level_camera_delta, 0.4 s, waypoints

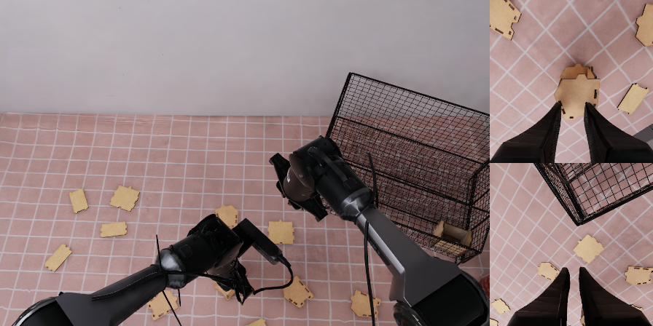R 95 786 344, -9 98 15, 61 17 -77, 12. L -37 856 208, 0 100 0, 71 0 -70, 24. Camera 939, 0 88 47, 100 -1 0

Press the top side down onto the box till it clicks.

R500501500500500500499 L496506496500500501494
